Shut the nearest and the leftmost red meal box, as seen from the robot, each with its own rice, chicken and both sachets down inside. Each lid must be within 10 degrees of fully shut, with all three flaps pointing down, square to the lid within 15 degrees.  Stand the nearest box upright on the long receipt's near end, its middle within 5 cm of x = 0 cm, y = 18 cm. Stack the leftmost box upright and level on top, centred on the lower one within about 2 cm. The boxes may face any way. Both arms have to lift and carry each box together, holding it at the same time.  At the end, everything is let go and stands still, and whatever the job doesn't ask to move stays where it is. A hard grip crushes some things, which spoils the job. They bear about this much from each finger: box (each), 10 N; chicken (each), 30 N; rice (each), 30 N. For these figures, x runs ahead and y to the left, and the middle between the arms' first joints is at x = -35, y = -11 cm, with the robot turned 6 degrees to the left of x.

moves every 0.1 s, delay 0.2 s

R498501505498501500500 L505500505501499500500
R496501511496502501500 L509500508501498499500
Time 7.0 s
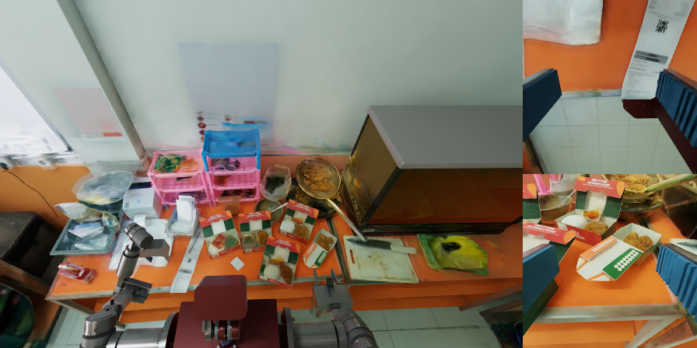C548 R578781349497538592600498504075e579747217 L385781361503600503600497504075e370751321

R492501520493503502500 L520499519503497498489
R489503526490504502500e528543546 L529499528505495497489e507492511
R486503532488505502495e529554571 L537499535507494497485e511490513
R486504536486505500495 L541499539507494497488
R481504537485505502495 L543500541507493496485
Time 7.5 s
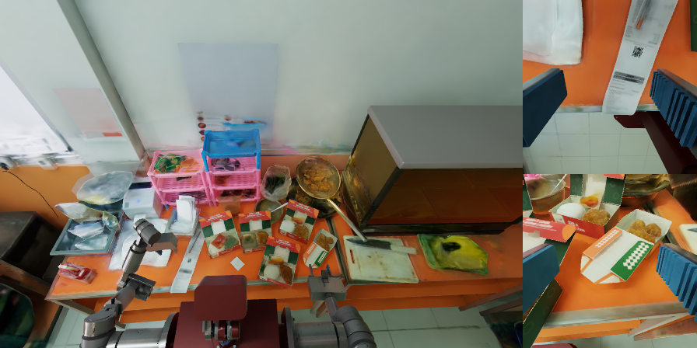C548 R573784359502553585600501497072e581760236 L397780374506599511599493510059e375749325

R478503537485506503500e479530609 L543501541507493496488
R470504532483507504500e472512606 L543505541507493497484
R464505527481507504500 L542509540508493497487
R452506517480507504494 L542512540508493496484
R445506509479508504494 L541514539507493496488
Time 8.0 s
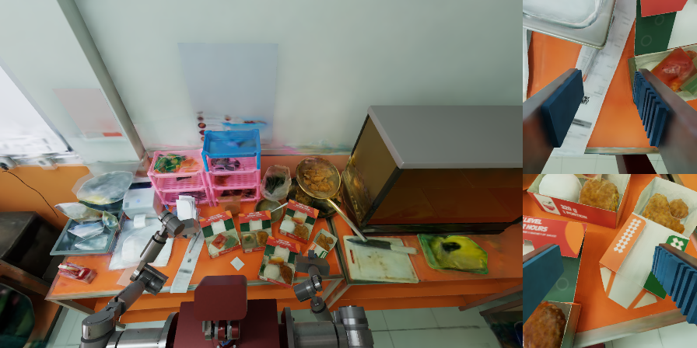C548 R557790375510581558598501483066e568773287 L421782399509596528596484522032e389744331

R448505505481507504495e467474554 L537512535506494497487
R454503503484505503500e479475543 L533511531505495497490
R470502502489503501500 L522508521504496498493
R479500502493502502500 L513505512502498499495e502491505
R490499501497501501500 L505504505e496493505
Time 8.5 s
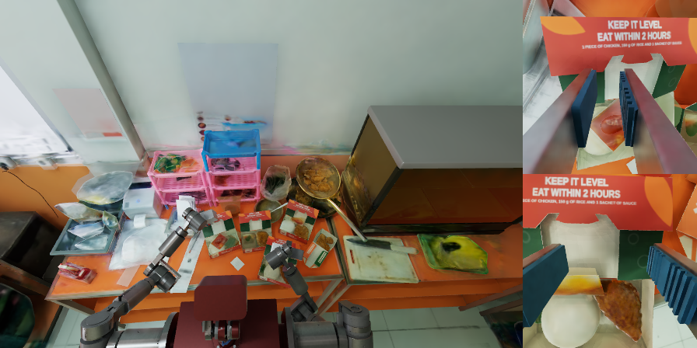C548 R535794376511594532596498473060e552765309 L437787415510592538593478529016e399740334

R497497501e505498506 L499502501
R500498501e507500504 L498502499
R500498501 L499502499
R499498501 L499502499
R499498501 L499502499
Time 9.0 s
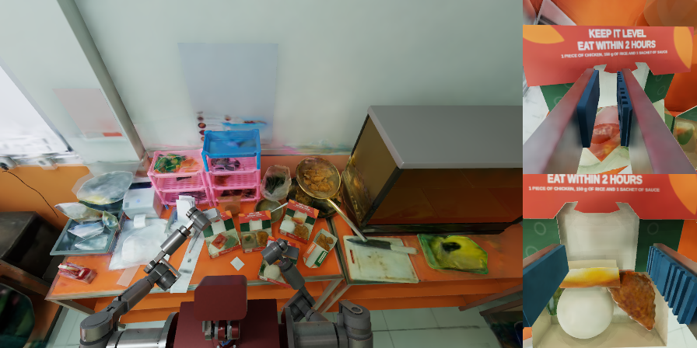C548 R534795376511595528596498471060e550762313 L438787417510591539593477528014e399738335

hold
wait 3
R500512506 L487501513
R499524511 L474502526499499500500
R500522509 L468501532
R502515507e518501506 L470500532
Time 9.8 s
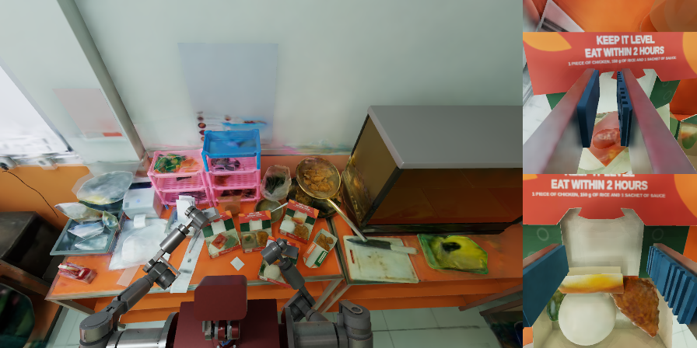C548 R533798378511595529596498471060e552762314 L433789422510592538593478529014e399734337

R504499511e520494517 L485513524
R507485516 L500525517
R505482517 L506524506
R505485515 L506514499
R505489516e512488518 L505505493
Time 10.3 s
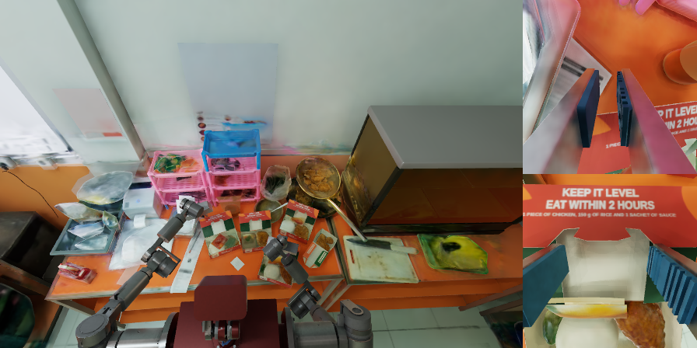C548 R535797385511595529596498471060e557760319 L425797432510592538593478530014e399724341

R505493517e514488518 L504496490e486514498
R506496514 L504484486e481514497
R504498510 L505478481
R502500507 L507475477502499502500
R502500506 L507475473505499505500
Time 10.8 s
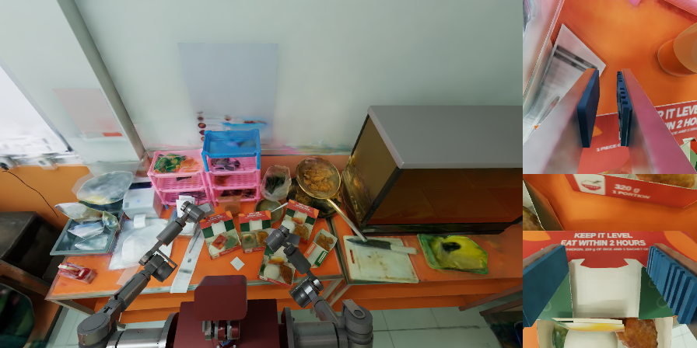C548 R537794392511595529596498471060e561755326 L429790425510592539592477531014e396731338

R501500503e510496506 L506474478511498510500
Re511496505 L503472486515497514500
L517481482519496517500
L532491477522494518500
L543525467522494518500
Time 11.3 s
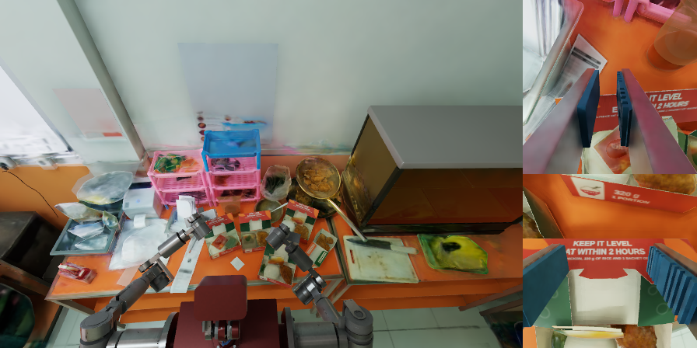C548 R538795393511595528596498471060e563753328 L436778415485578561594491534014e401742331

L546552462522493517500
L529536475512497510500e545530456
Re505498502 L511508491502500502500
Re505498502
hold
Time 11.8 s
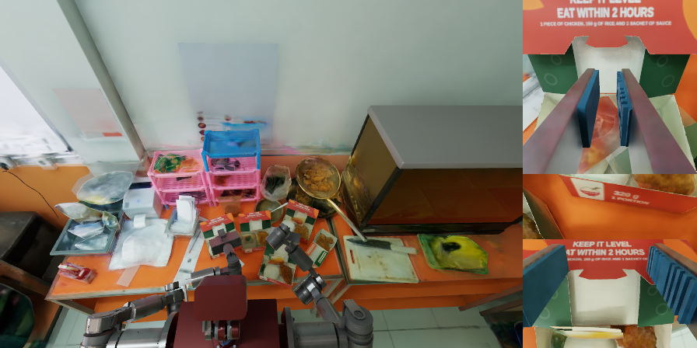C548 R537795393511595528596498471060e563753328 L450790404467558575592501540014e418753320

hold
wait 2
R497495493 L495510510
R495490486 L491520520
R493497477 L491515519
R490506471 L494506515e506501496
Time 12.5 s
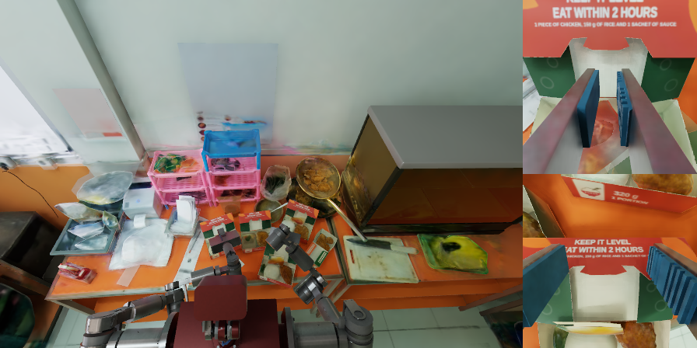C548 R536792389511595529596498471060e564754327 L448795409467558574592501540014e419752320

R493516480 L497492507e508503493
R498522493e510508491 L500482499
R502519502e512503498 L501479498
R504513507 L501481499
R505502514 L500484502
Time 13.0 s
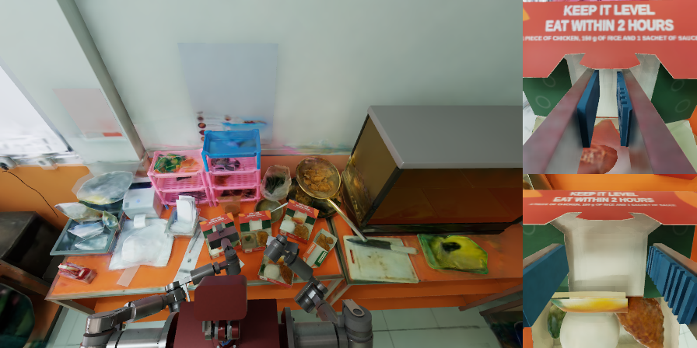C548 R534799383510595528596498472060e564757324 L446790411467558574592501540014e419752320

R506492520 L498486506
R506492520 L497489506
R506496516 L498491505
R504498512 L499494504
R503499510 L499496503
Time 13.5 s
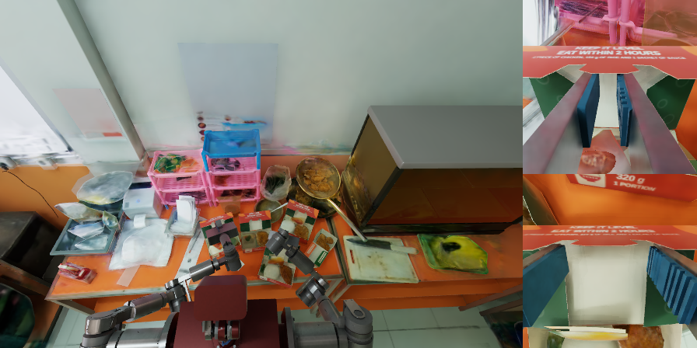C548 R537798392511595529596498471060e566754327 L446783414467558574592501540014e419750321

R502500506 L499498501
R502501505
R501501503e505497503
Re505497503
hold
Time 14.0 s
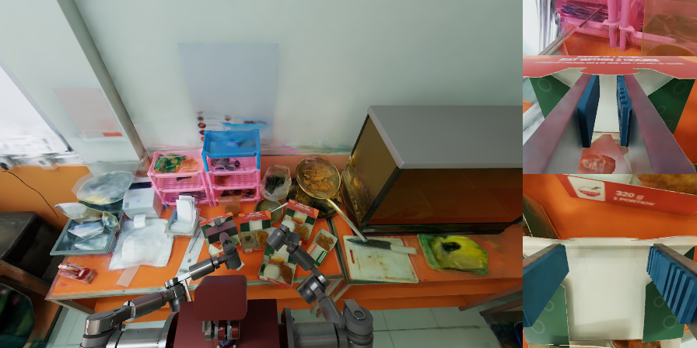C548 R538799395511595528596498471060e567753329 L445782414467558574592501540014e419750322

hold
hold
R510505485500500499500 L501512499501501499510
R520510471499501498500 L502524498501502498510
R526513465498502497500 L501530497500503498515
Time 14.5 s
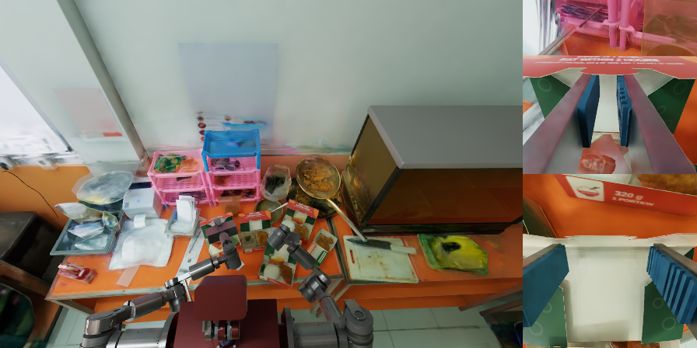C548 R539798393510595530596498472060e569754328 L446783414468558575592500540020e418751321

R525512466499501496500 L502529498500503498511
R517511480 L500519502500502499516
R508510493 L498508506501501500512
R508505498 L497504506501500500514e503502497
R511502496 L498503504500500500510e505501496
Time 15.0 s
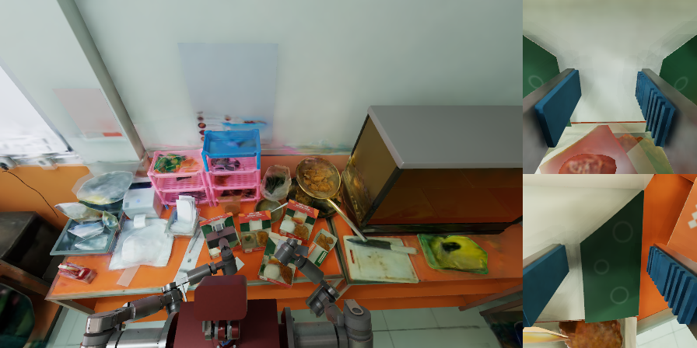C548 R550805381516595527595493470060e577761319 L446795415472558577593497536050e416755319

R509496496 L500502502500500500511
R506491497 L500500501500500500508
R505489498 L501498497500500500509
R506488498 L502496494500500500506
R503493499 L503495493500500500508
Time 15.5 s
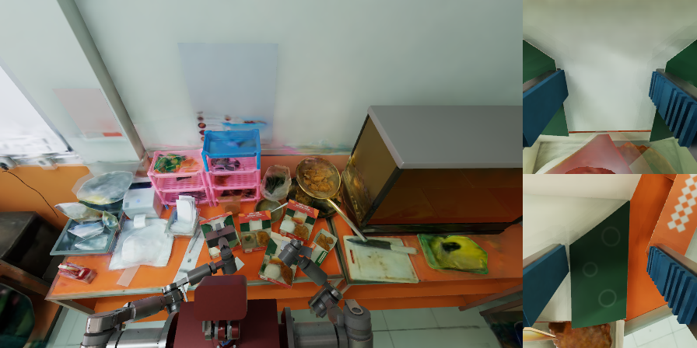C548 R553802380516595528595493470060e579761319 L445795415472558577593497536066e416755318

L503495492
L502497495
hold
hold
hold
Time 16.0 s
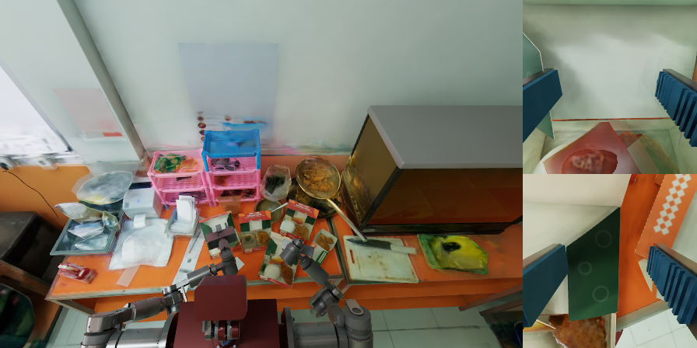C548 R554800379516595528595493470060e578761320 L446794413472558576593498536074e417755317

R484500505500501501489 L499498502499498501488
R468500511500502502489 L496497504499495503488
R461499513501501502485 L496496505499495503481
R462499513501501502488 L496496505499495503485
R474503509501501502493 L493500505499497502494
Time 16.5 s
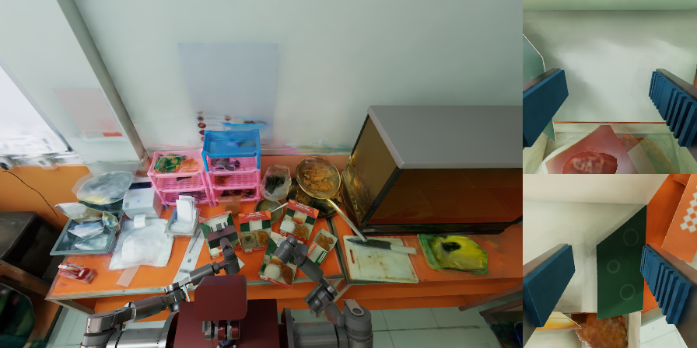C548 R544800382514595527595495468043e573759322 L445793414466558574591501541055e419753319

R486507504 L491503505
R495509501500500500511 L488500495500498501500
R499509501500500500511 L486494488499496502500
R500507500500500500514 L487494488499496503500
R500505500500500500510 L488495490499497503500e502507492
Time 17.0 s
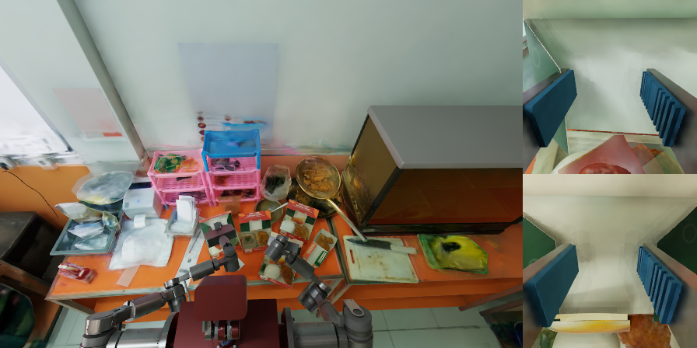C548 R536803385513595528595497468049e567758323 L440792413460558571589505546050e418751321

R500503500500501500511 L490497492499497502500e502507492
R500501500500501500508 L491499494499497501500
R500497500500500500509 L492499496500498501500
R500493500500500500508e504495506 L492500497500498501500
R500491500500500500508e504494507 L510501504501504497500
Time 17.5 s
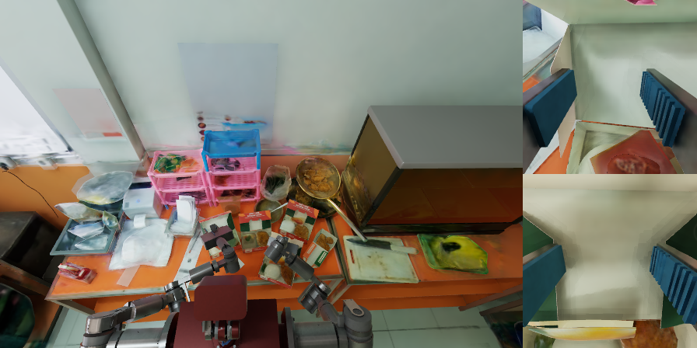C548 R536804385513595528594497467067e568758323 L434790408455557568586509550050e418753319

R500490500500500500505 L529500512502510493500
R500494500 L535501514503511493500
L536501514503511493500
L523504512502507495500
L509506510501503498500
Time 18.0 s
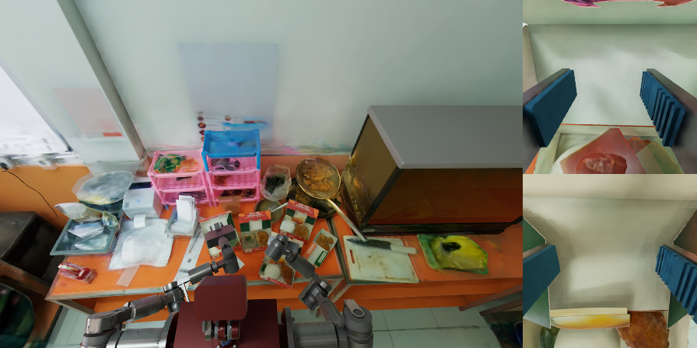C548 R536801385513595528594496467074e568757325 L447791414471558576593498537050e418753319

L514501507501504497500
L524495505501505496500
L520496503501504497500e508499497
L512497502501503498500e505501496
L508499502501502498500
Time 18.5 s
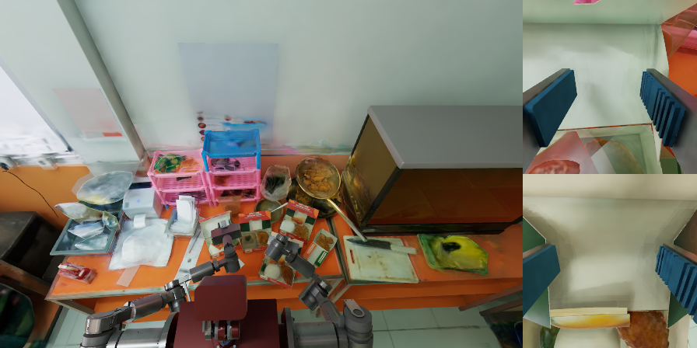C548 R536801385513595528594496467074e568757325 L456790418480557579595492529050e419752320

Re505497503 L508500503501502498500
Re505497503 L507495497500501500487
L506490491499499501487
L495484480499495503479
L484478471498492505482
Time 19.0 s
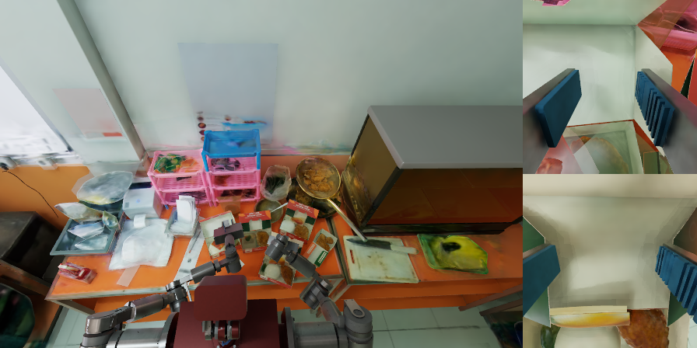C548 R537801384513595528594496467074e569756326 L459788416480558579595492529034e420751320

L489487482498495503493
L498498495
hold
hold
R499501501501499502487 L494496502497501498500
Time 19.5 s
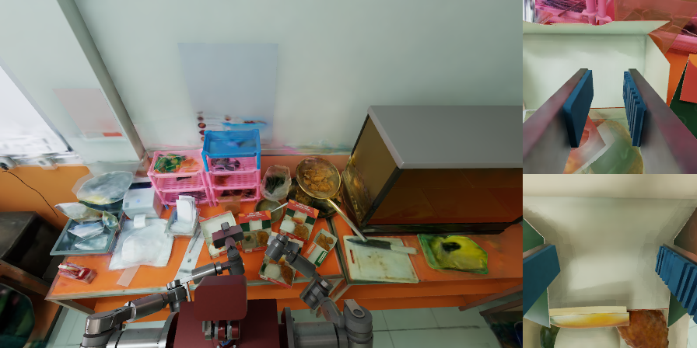C548 R537801384513595528594496467074e570756325 L456783410475558577594495534023e419750321

R499502502502499504487 L487493504494502495500
R500504502502499505482 L473485508488504488488
R499503502502499506486 L462480511482506483488
R497506502501499504494 L457483513480507481491
R494509503 L457488512480507481494
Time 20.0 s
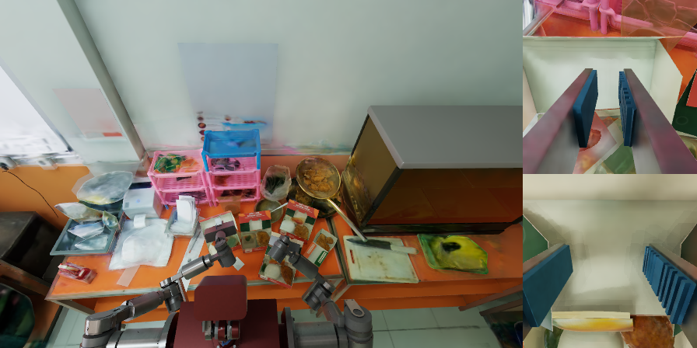C548 R536802385506595531595504468050e571757324 L444777413494577564595484528011e408749326

R490501504 L469494509486504486492e463481519
R488493505501499502500 L481499506491503491495e472485514
R488489506501499503500 L491501503496502496500
R489490505501499503500 L497500502
R487491505502498504500
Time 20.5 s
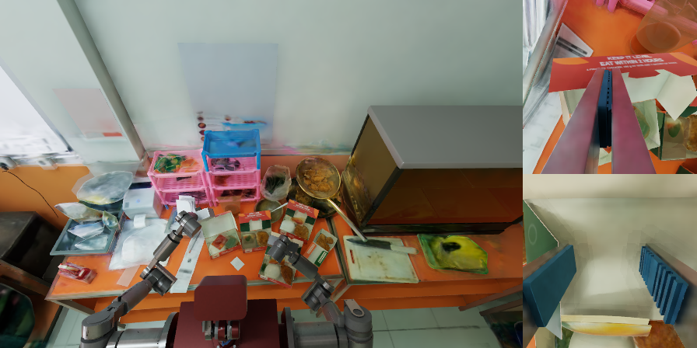C548 R532802387504595531595506469048e571757324 L431775416513586549592472526000e394743332

R487492506502498504500
R486495506502499504500 Le494496503
R485497506502499504500 Le493496503
R489498505501498503500
R493499503501499502500
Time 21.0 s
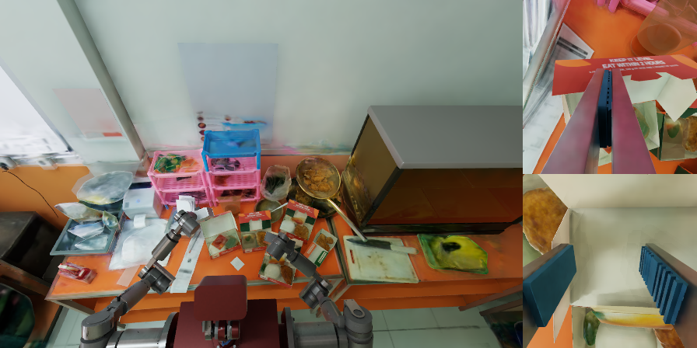C548 R524798390496594533595514472048e569756326 L432776415513586549592471526000e393743332

R511503496499501496500
R527507489496503490500
R533508486495504487500
R533508487495504487500
R522508492497502493500
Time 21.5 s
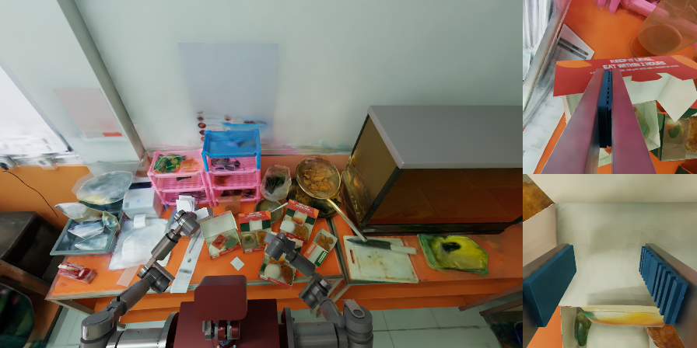C548 R532801386507595529595502469048e569756326 L432776415513586549592471526000e392743332

R511509496 Le495496503
R509504496500501499500 Le494496503
R511498496500501498500
R511493497499500497500
R510492497499501497500
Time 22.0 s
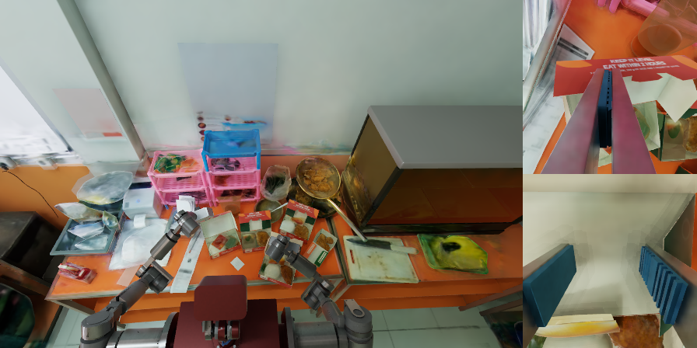C548 R541803384517595526594493466048e571756326 L432776415513586549592471526000e391742333

R511492497499501497500
R512493497499501497500
R513495496499501497500
R514497496499501497500
R510499497
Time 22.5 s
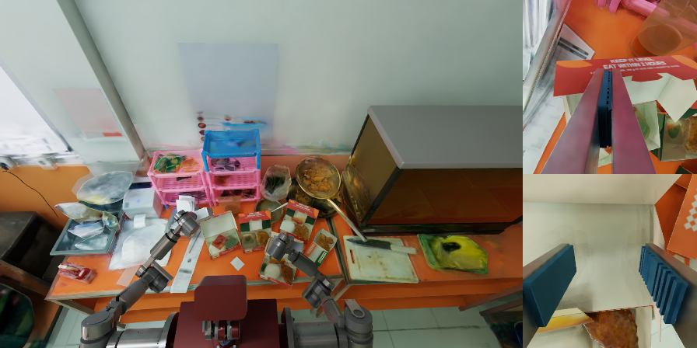C548 R547799382524594524592486464048e572755327 L432776415513586549592471526000e391742333

R506500498499500498500
R502491499500500500488
R499483500501499502488
R486475505503497506480
R475469509504496510483
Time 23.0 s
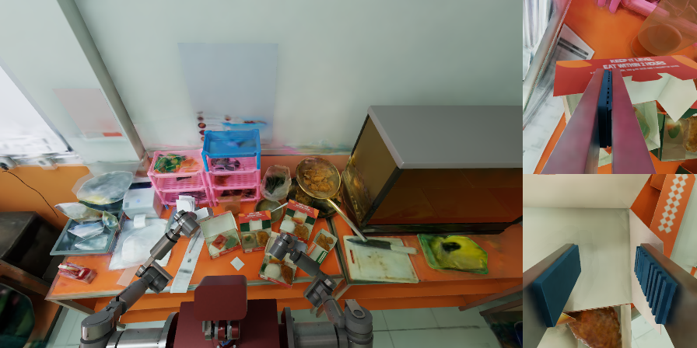C548 R550795381525594523592485464038e572754328 L432776415513586549592471526000e391742333

R483481507502498507493
R495495502
hold
hold
hold
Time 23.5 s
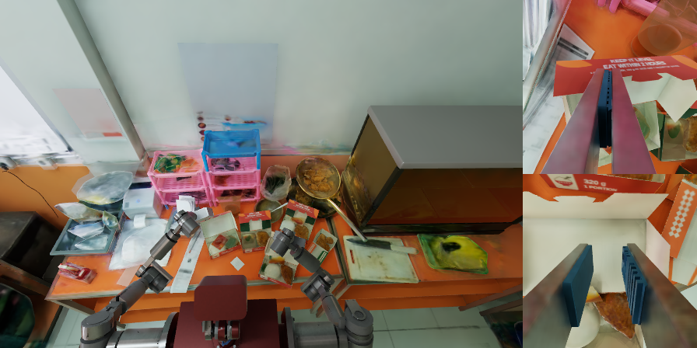C548 R543788383516595527594494466022e572753329 L432776415513586549592471526000e391741333

R500500496503496499500 L498503507
R501500492504493497500 L498506514
R501500483508485495500 L495517520
R501498475512479494500 L492525524
R503500468513475492493 L491527522
R503500466515472490493 L492525520
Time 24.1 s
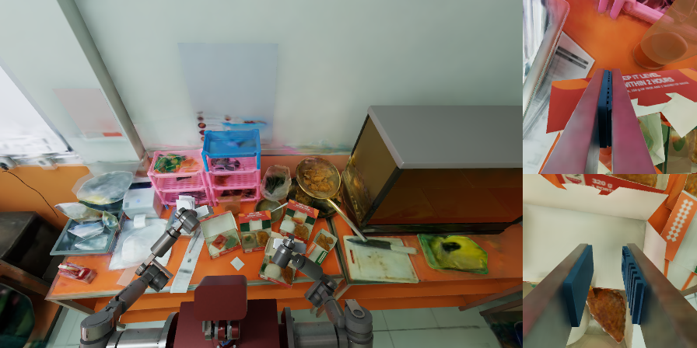C548 R543787377514590541599492486022e579757323 L429783423513586549592472526000e391740334

R505504469515472490494 L496520510
R508508472515473491500e552512445 L500514500
R512515477514474491500e545520404 L503504495
R514520479514474492500 L503495493
R517523480513475492500 L505486486
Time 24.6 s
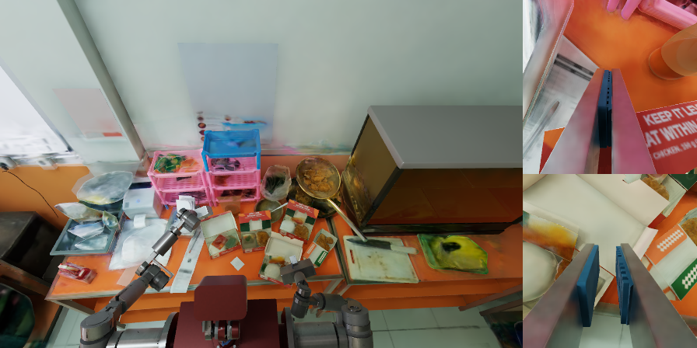C548 R546789362497572569590473533012e603760300 L427791427513586548592471526000e391741334

R517523481513475491500 L508482479
R517524482514474491494e554442455 L511484470
R516524481514473490494e539446464 L514486462
R511524484512477491500 L517498454
R506524489510479492500 L519507449
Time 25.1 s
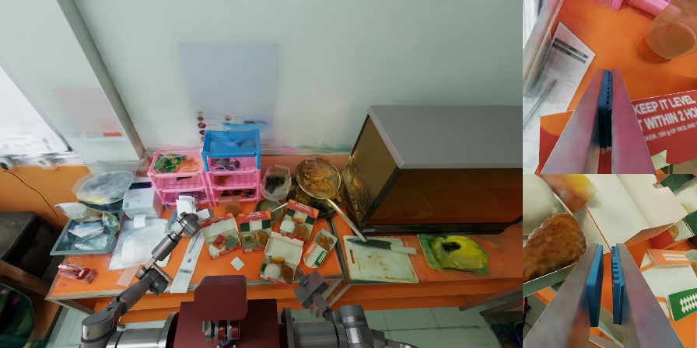C548 R555801354470554579564450558004e631746269 L433783415513586549592471526000e391746330

R499521497507486494496 L516521456e499525479
R495518503505492496500 L513530466e497523479
R490511506502496500500 L508533476
R491507506 L507533482
R491502505 L504528488
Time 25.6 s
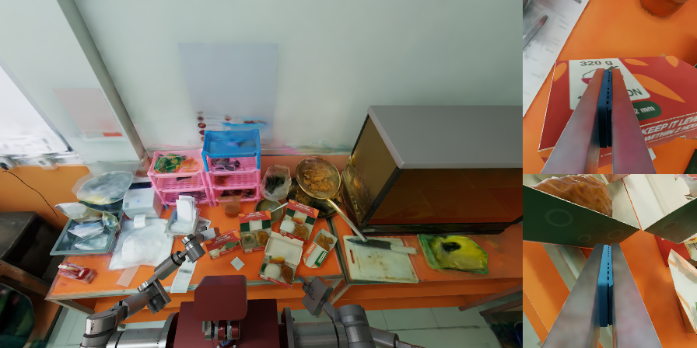C548 R555811353457547577546438564000e635740267 L442793395513586549592471526000e391757320

R490501504 L503522491
R489500504 L502515494
R488500504 L502512495e506508489
R489500504 L501506498e507506492
R489499503
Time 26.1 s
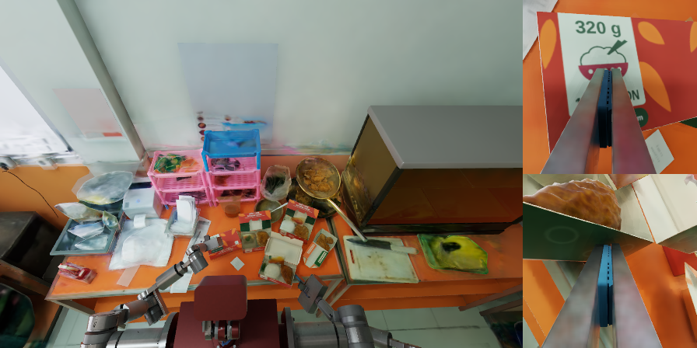C548 R550812355457547577545438564000e632745269 L444804391513586549592471526000e391763314

R489499503
R491500503
R501499505
R509497507
R515495515
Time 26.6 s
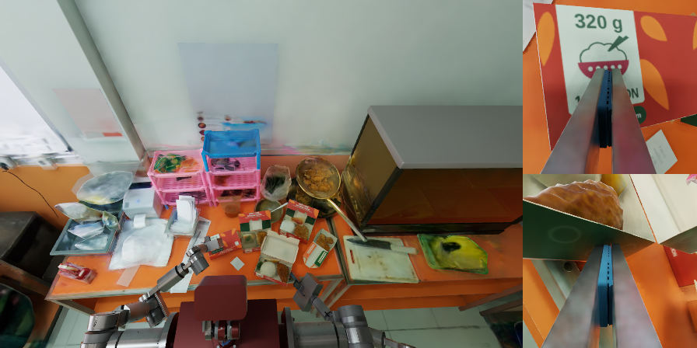C548 R545812357456547576546438564000e630748270 L444804390513586549592471526000e392764312

R519493523
R517490521500502499500e503496502
R513489515500504499500e501499499
R506494506500503501500
R501498502
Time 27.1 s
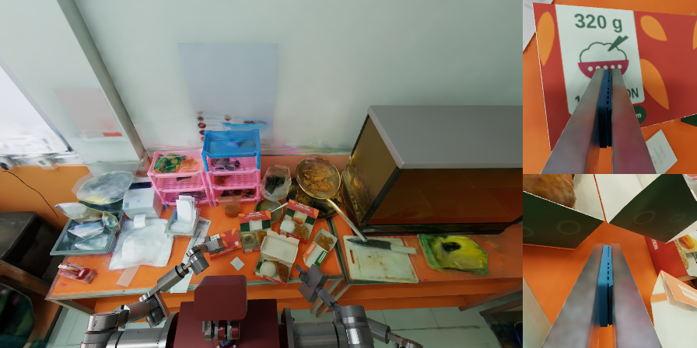C548 R554808366459548578547438563000e632745272 L444804390513586549592471526000e392764312

hold
hold
hold
R496507511
R492514523
R490513525
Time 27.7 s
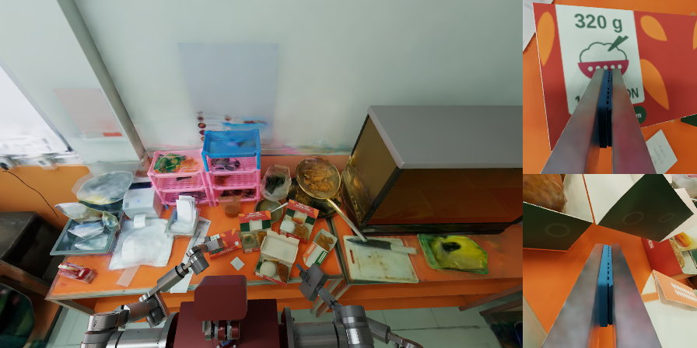C548 R553809368460547578548438562000e631747273 L444804390513586549592471526000e392764312

R489511522
R494501512
R498492504
R502489504
R502487506
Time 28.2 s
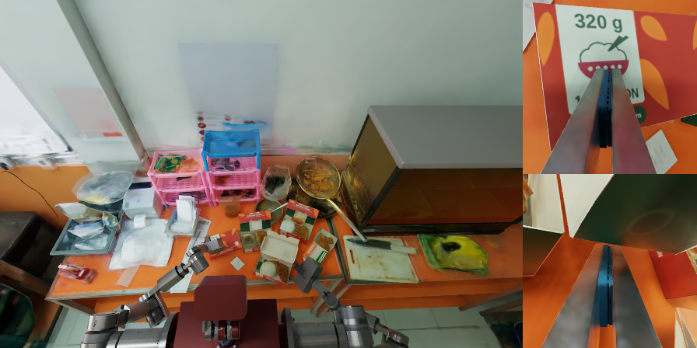C548 R549812377459547578548438562000e627751279 L444804390513586549592471526000e392764312

R504481509
R505476511
R503470505
R499467498
R495473487
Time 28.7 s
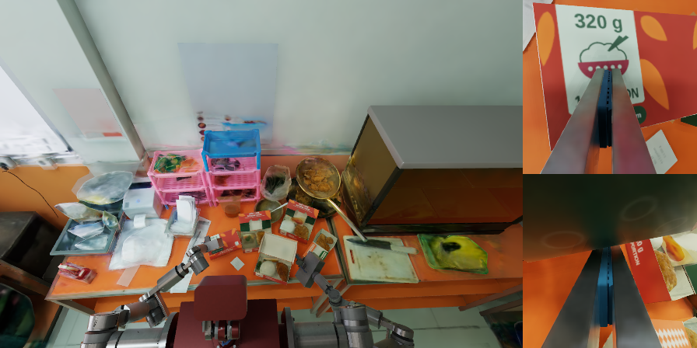C548 R551801380459547578548438562000e631746282 L444804390513586549592471526000e392764312

R492479478
R489488470
R487495467
R486506465e493511475
R486514465e489514471
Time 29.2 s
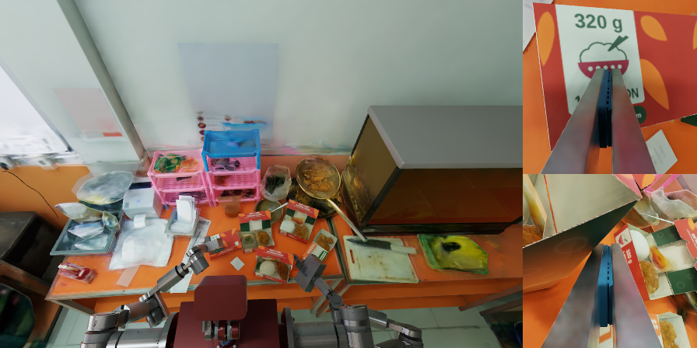C548 R547791368460547578548438562000e633743279 L444804390513586549592471526000e392764312

R488524470
R491529476
R494526485
R496521492
R498515497
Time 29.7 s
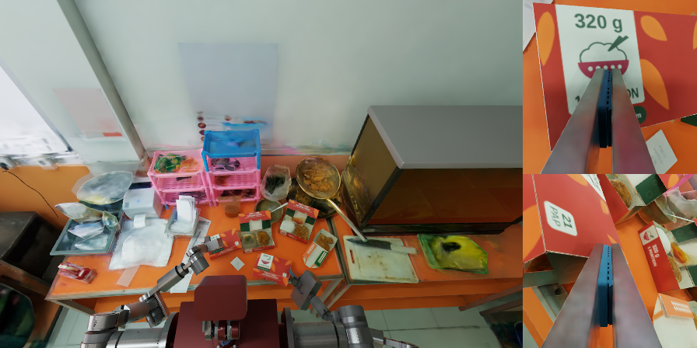C548 R542804354460547578548438562000e629748270 L444804390513586549592471526000e392764312

R499511499
R500505500
R500503499
R500503499
R500502499
